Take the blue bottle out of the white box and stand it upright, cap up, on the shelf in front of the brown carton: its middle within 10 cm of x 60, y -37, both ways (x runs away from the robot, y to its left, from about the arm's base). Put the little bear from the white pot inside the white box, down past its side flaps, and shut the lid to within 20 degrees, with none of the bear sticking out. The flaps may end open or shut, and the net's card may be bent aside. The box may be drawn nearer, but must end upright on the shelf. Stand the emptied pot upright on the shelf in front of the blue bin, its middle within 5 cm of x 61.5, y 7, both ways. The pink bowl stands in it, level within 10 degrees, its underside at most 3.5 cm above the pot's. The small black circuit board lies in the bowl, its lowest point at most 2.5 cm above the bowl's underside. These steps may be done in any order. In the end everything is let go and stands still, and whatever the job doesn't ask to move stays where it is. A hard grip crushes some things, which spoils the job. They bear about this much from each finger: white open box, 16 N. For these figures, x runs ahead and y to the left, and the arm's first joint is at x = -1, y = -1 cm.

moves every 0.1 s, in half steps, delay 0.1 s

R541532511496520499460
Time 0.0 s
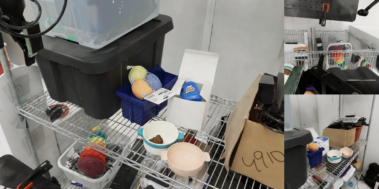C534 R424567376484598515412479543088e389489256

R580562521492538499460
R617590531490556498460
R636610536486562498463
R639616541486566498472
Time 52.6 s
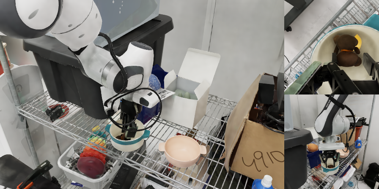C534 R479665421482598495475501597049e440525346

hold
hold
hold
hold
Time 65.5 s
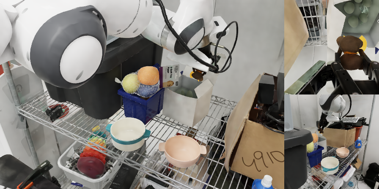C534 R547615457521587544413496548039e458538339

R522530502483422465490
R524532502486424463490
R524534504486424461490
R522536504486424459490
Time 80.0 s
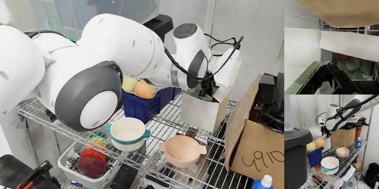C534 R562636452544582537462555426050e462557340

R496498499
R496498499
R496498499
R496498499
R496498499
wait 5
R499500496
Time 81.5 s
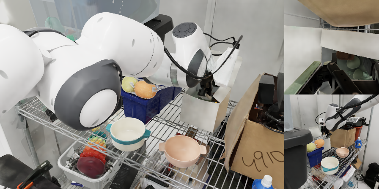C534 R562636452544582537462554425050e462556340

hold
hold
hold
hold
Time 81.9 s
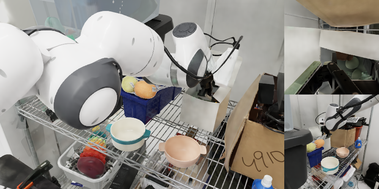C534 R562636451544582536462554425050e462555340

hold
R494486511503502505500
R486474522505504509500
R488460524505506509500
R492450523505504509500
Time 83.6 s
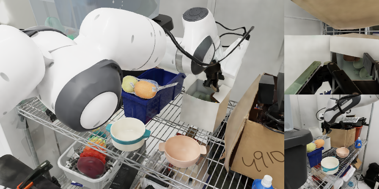C534 R565628451541584535455552427050e463556340

R515524508
R515520508
R515516508
R513510508
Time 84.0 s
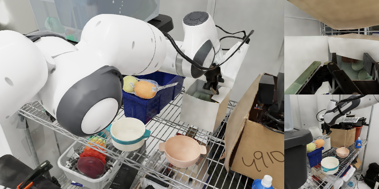C534 R565631451540584535455552427050e463559340

R513508508
R513506508
R511506508
R513504506
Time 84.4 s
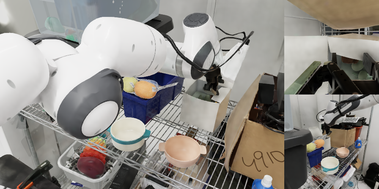C534 R565631451540584536456552427050e463560340

R512504504
R510504502
R508504499
R507504497
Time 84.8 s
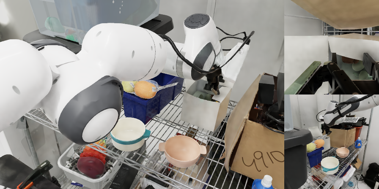C534 R566631453541583538457554428050e463563341

R505504497
R503504494
R503504494
R503504494
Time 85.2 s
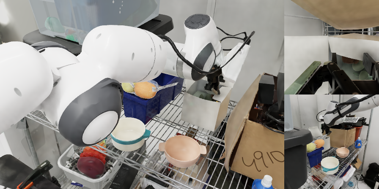C534 R567631453541583538457554428050e463563341

R495474491
R490446486
R475420478502498502500
R462394470504496503500
R443390454505492505538
R425396439507488507538
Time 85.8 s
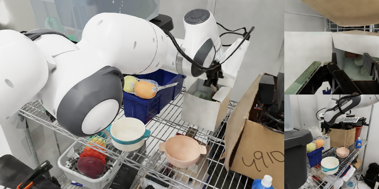C534 R565627453540583540458555428050e463558340

R411412427507484509535
R420444428501486508526
R411456425501484508517
R408452428505482507509
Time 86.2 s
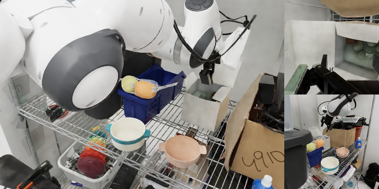C534 R557615449533582547460557428083e465537330

R402442427509482508500
R425448435506486503500
R422452433506486503500
R412458433508484503500
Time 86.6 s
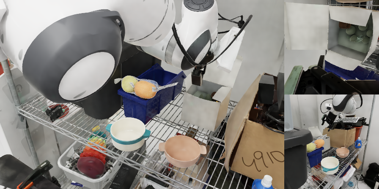C534 R546611444524581553463558428087e466526320

R401460433509480506500
R398468431509478506500
R396476428511478506500
R394486430511478506500
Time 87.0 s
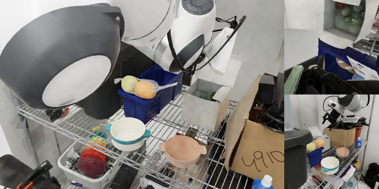C534 R534607439512578561467561428087e467520309

R420492442508484501500
R420498446508484501500
R415500452510482504500
R404502454511480506500
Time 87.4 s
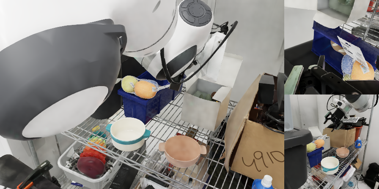C534 R522606433502575566471564428087e469517297

R427502462510486504500e502494438
R431514464510488502500
R432520469510488502500
R432522473508488501500
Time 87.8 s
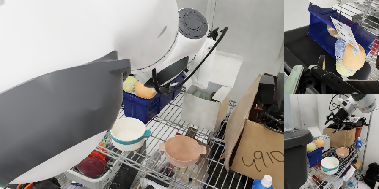C534 R511607429493572570475566429087e471518289

R443520475508492501500
R457522481504496499500
R466524484
R472524487
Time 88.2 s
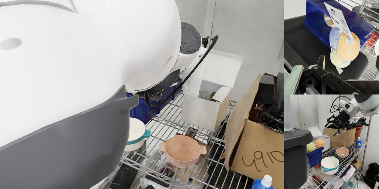C534 R504610428488569572477568431087e473521285

R476522486
R482522487
R484524487
R486526488
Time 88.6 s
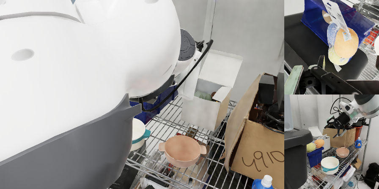C534 R501612428487568572476569431087e473522285

R486528488
R488524488499500494500
R492518489499500494500
R496514487497502493500
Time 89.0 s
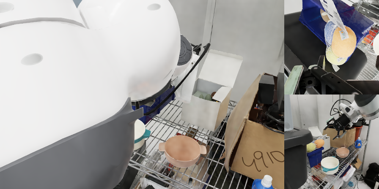C534 R499614428486568572476569431087e474523285

R498512488497502493500
R498510486497502493500
R498510488497502493500
R496510487497500493500
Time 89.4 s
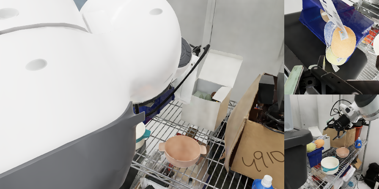C534 R499615428487567573476569432087e474523285

R498506488497500495500
R500502490
R501498492
R501498494
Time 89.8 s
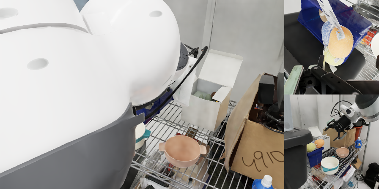C534 R498616427488568573478569432087e474523285

R501498496
hold
hold
hold
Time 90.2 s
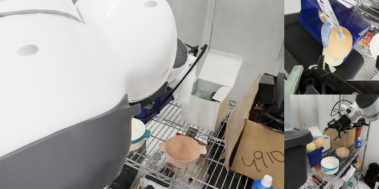C534 R499616427489568572479569431087e473522285

hold
hold
hold
hold
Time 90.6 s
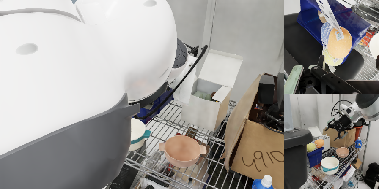C534 R499616426489569572478569431087e473522285

R498514526
R496528550
R494540572
R495546590
